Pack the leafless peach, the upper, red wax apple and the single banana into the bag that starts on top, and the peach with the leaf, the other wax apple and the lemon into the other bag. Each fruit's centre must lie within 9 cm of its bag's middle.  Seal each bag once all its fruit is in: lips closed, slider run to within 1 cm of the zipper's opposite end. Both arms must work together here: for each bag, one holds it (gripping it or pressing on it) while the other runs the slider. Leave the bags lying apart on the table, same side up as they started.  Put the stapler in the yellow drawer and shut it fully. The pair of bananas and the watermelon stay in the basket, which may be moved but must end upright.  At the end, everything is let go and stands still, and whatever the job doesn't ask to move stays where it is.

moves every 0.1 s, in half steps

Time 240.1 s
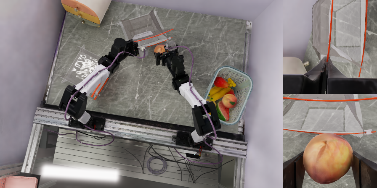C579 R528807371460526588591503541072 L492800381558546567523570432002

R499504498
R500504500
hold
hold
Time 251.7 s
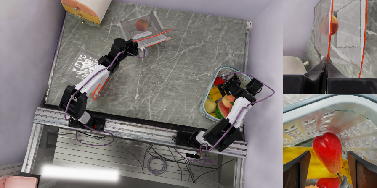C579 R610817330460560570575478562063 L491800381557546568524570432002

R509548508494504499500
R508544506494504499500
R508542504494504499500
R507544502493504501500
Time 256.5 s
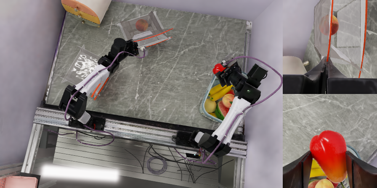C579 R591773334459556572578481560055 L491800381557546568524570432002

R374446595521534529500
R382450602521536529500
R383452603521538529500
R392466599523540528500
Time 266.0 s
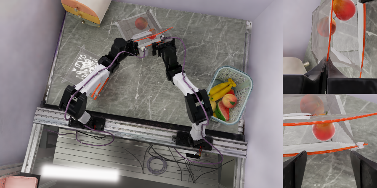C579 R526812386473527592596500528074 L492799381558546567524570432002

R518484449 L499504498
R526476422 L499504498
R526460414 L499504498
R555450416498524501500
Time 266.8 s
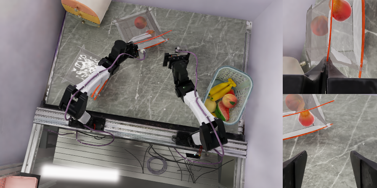C579 R545795361496530595600504503075 L492806379557548567521570432002

R644498398458582499506 L512514480529498507499
R648498397456584497507 L513496484535496505499
R652480399460586499500 L513492484537496504499
R656472394465588498500 L511486488527498501499
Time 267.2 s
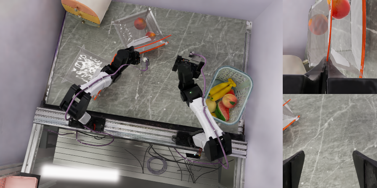C579 R563792348527546585595504468082 L492811376554542573518578441002

R659476388465590498500 L509478495520498499499
R658488381462588498500 L507472502513498497539
R655496376461588496500 L507472502510498497539
R655502371461588496506 L507474502509500495532
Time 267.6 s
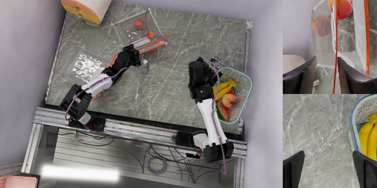C579 R584788334556557561574500433083 L493811375554540574517581443039

R650504370459586494506 L507474502507500496500
R648508371458586496507 L502464480507500496500
R644508372457584494500 L497456458
R639506373458582496500 L492446439
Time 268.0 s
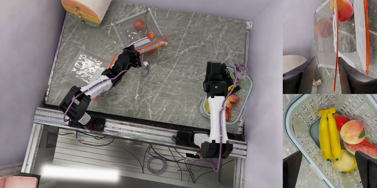C579 R607788317572565524540489409090 L494807372555537575517582446040

R635500374458580496500 L487444433
R593496408465556495500 L452472413497478500500
R551492443474532493500 L418504394490458503500
R514492470479512494500 L390528375485440504508
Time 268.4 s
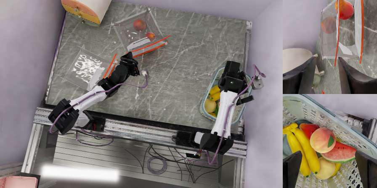C579 R620789305574567495513479403090 L490800357552534579521584450041

R507490484485504494500 L373526376487430503508
R508490488486504493500 L361524381490422503510
R511490491486502493500 L351528381488418504505
R509492492489502493500 L345532379488416507507
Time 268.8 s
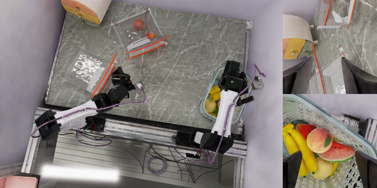C579 R621788304574566492511476404090 L477800336531536588536581454051

R506494495491502495500 L338534377490414510505
R503498495495500497500 L334526375494412512508
L332504374502410512505
L359492403506426511500
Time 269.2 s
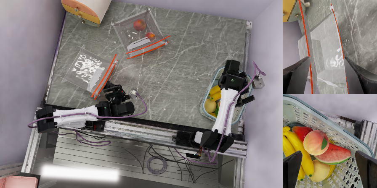C579 R622787303576564489510473404090 L463807321504545589544579457059

L381480427510440510500
L401464449515454506500
L422454471519464505500
L440452490519474505500
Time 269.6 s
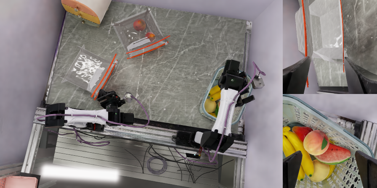C579 R622787303576564489510473404090 L454809312488546588550579466059

L457458504517484505500
L474462509512492506500
L484464508511496507500
L488466510511498507500
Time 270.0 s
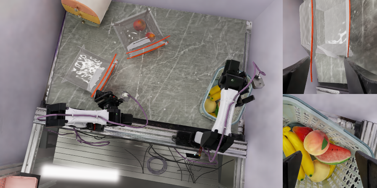C579 R622787304576564490510473404090 L451807312484544589553579470059

L488470507509498508500
L487480506506500511500
L487488503504500512500
L491494502500500510500
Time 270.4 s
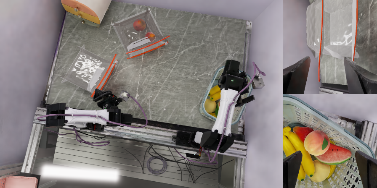C579 R622787304576564490510473404090 L450804313483540590552582474059

L494498499499500506500
hold
hold
hold
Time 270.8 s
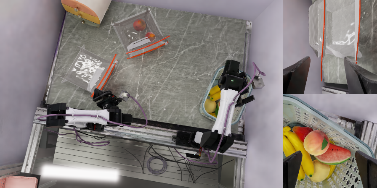C579 R622788303576564490510473404090 L450803313482539590550583474059

hold
R505528506503510500500
R513558510504518499500
R514564511504520499500
R511578514504518499500
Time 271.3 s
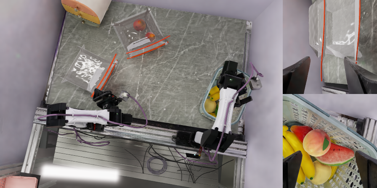C579 R622794304575565487507472404090 L450803313482539590550583474059

R510582515506514498500
R505592509506512498500
R502594512505510496500
R503572516507508496500
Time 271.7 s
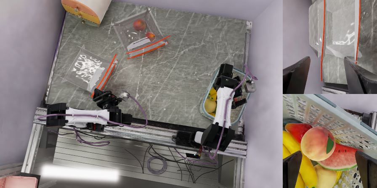C579 R621807303574565484504471404090 L450803313482539590550583474059

R508566516509506495500
R514558514509506495500
R515550509506506495500
R518542506505506496500
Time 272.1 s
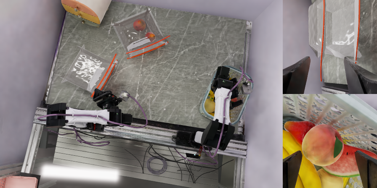C579 R621816304574565485504474404090 L450803313482539590550583474059

R519536505503506497500
R521536501500506497500
R519530498
R519528495
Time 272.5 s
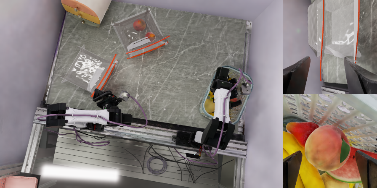C579 R622820304575565487503476403090 L450804313482540590550582473059

R519526495
R518526493
R518528493
R515524493
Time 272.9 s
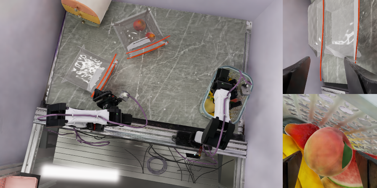C579 R623822304575565487503476403090 L450804313482540590550582473059

R513518494
R512512496
R511510494
R511510491494504499500
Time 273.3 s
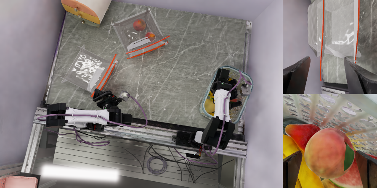C579 R623823304575565487503477403090 L450804313482540590550582473059

R511512491494504499500
R509510492
R506506495
R503500497
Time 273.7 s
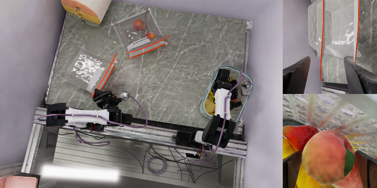C579 R624825304575565485502475403090 L450804313482540590550582473059

R502498499
R502498499
hold
hold
R502498499500500500494
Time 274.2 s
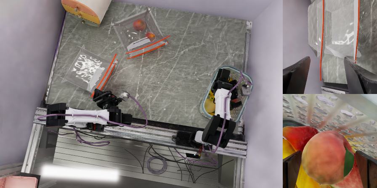C579 R624824304575564485502475403090 L450804313482540590550582473059

R502498499500500500494
R500498500500500500489
R500498500500500500489
R500500500500500500489
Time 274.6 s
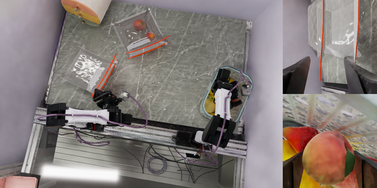C579 R624824304575564485502475403077 L450804313482540590550582473059

R499498498500500500489
R499500498500500500489
R499500498500500500489
R499500498500500500489
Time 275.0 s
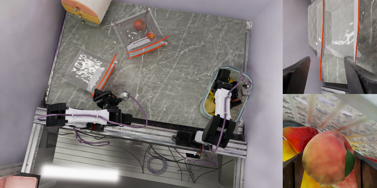C579 R624824304575564485502475403075 L450804313482540590550582473059

R499500498500500500504
hold
hold
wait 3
R494478502 L485514510500500500495
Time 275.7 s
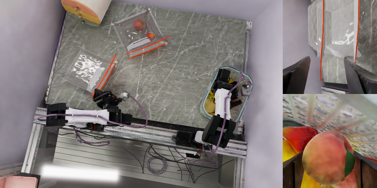C579 R624825304575564484502475403075 L450804313483540590550582473059

R488458504 L467526517499500498495
R483428511 L452540524499500498491
R478400518 L445546527500502500495
R488370520506500498500 L468536521
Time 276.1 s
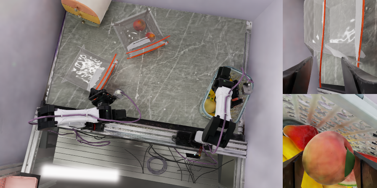C579 R623817304574564483502472404075 L442808315483543589555579473050

R497354513507500496500 L489522514502504506500
R507344499 L505510509502504509500
R511342491 L502510506503502510500
R510350487 L497510505503502510500
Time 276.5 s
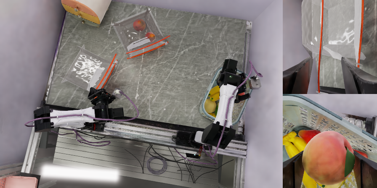C579 R624795307576564487501478402075 L442809316485543589555579471050

R506362482 L495508504504500507500
R500376484494496502500 L494506505504500507500
R497390487491494502500 L495502504
R444434501498468504500 L497500503503500503491
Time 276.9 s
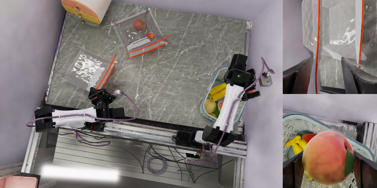C579 R625776307577563489502480402075 L442810317483542589552581472049

R393474518505442506500 L498500501503500500491
R348504531512422508500 L498500501502500499482
R326508544522412511500 L497500500500500500482
R329508557527412514500 L500500500499500498482
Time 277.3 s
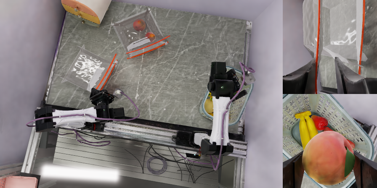C579 R604775308575563518537482409075 L442810317483541590551581472027

R327514564527412517500 L500500500499500498482
R324516569527412517500 L500500500499500498484
R318516568528410518500 L499500498499500498487
R315512568529410520500 L499500498499500498491
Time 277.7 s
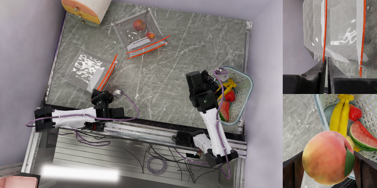C579 R580779314556563553574490433075 L442810317484541590551581472004

R313506568529410523500 L500500497500500500494
R308506569529408523500 L493490504496500493500
R301506569529406523500 L485480507493500488500
R296510566531404522500 L478470511489500480500
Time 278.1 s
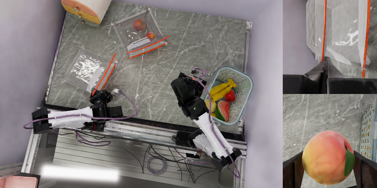C579 R557785320526561575595498469075 L439808318484542589555579473002

R292508564533402525500 L479468509486502480499
R289508564534400526500 L488468510483506483499
R285504562536400528500 L496466511482510481499
R278502560536398528500 L509474508486512486499
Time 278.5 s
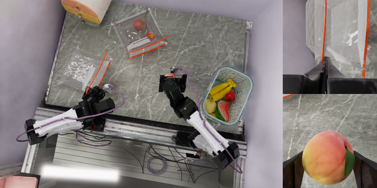C579 R534795327491556583600504509075 L433804319485548587565571472002

R271504555536394528500 L521482506490514490499
R272500549537392529500 L528490503493514495499
R272492544540392530500 L528490503495510494499
R272486537541390531500 L527490504498508491499
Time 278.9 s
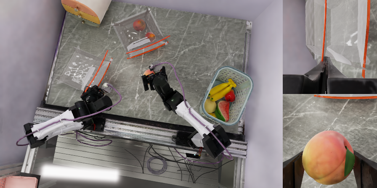C579 R509806335455551573587508548075 L433803319487550586563571468002

R272482531542390533500 L525490503497506490499
R271472527543388534500 L523490502498506491499
R269450531547388539500 L514494501499504493499
R321420517543412537500 L508498501
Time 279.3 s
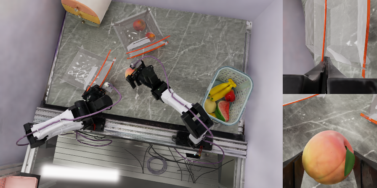C579 R484819342426544550559509580075 L435802320491551585565568466002

R376408500536438535500
R425406484528458528500
R442412486526470525500
R450418489522476524500
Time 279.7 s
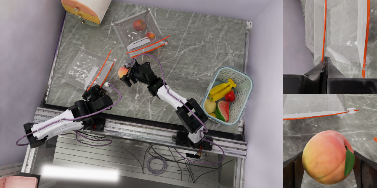C579 R477816342417538542547507588075 L436802320492551585565568466002

R452422492521478522500
R457430491518480519500
R468446493514486514500
R482470494508490509500
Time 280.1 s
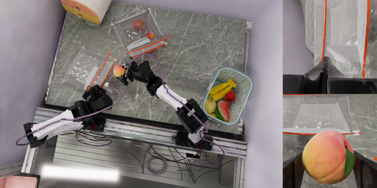C579 R472808341411528537540503592075 L436802320492551585565568466002

R496492495
hold
R504504502
R505506503
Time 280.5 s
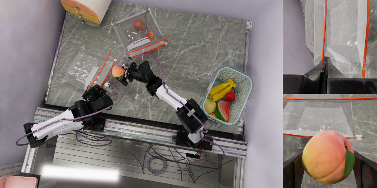C579 R471806341410525535537503593075 L436802320492551586565568466002

R505506503
R505506503
R505506503
R505506503
R505506503
R505506503
R504506502
R481510508
R457516514
R437522521499504498500
R426534519
R429544511495502497500
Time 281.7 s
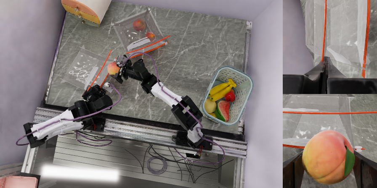C579 R463808344410525536538501593075 L436802320492551586565568466002

R435546512493502498500
R445546514493502498500
R449546513
R455550508
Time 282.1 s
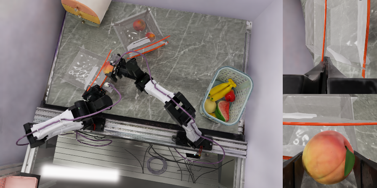C579 R456813347411526537538502592075 L436802320492551586565568466002

R455550505
R458548503
R460548504
R464552503 L507500502
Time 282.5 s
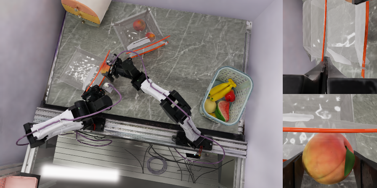C579 R451816349410525535537503593075 L434802319490551585563569466002

R468554505 L507500502
R475550505 L510500502
R483544504497504497500 L510500502
R490538503497506497500 L510500502
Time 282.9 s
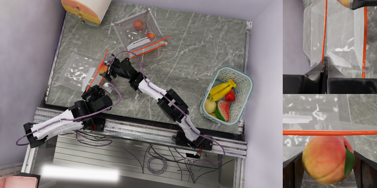C579 R448819349410525535537503593075 L434802319490551586564569466002

R493536504497506497500 L508500501
R493536501497504497500 L506500501
R492536499496504495500
R493534498496504495500
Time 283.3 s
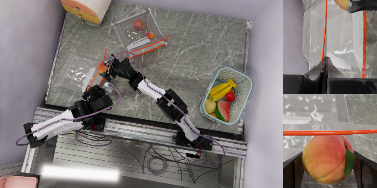C579 R447820349410524536537503593075 L435802320491551586565568466002

R497528500496504495518
R503520500496502495518
R506514501497502497515
R503500497 L494500499
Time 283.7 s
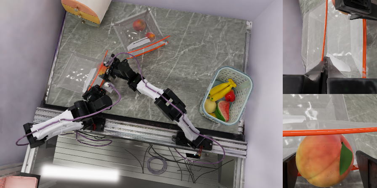C579 R447824350411526538540503591092 L436802320494551586566566465002

R501492494 L493500501499498506499
R501492494 L492500499499498506499
R501492494 L492500499499498506499
R501492494 L494500499499498506499
R501492494 L493500501499498506499
R502492496 L493500501499498506499
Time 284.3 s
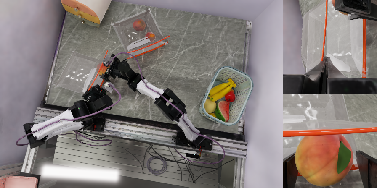C579 R447824350412527538540503591092 L437802320493552585566566465002

R502492496 L493498501
R512478493 L494498499
R524466488 L494498499
R521466488 L494498499
